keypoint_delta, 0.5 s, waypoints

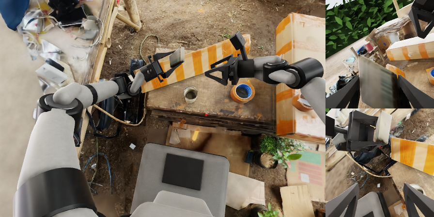R 112 569 278, -87 44 21, 45 55 71, 57. L -9 586 338, 90 -6 43, 41 45 -80, 46. Camera 919, -9 96 25, 100 10 0

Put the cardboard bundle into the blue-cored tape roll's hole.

R451521536491434532485462524 L504493505482479532518517464
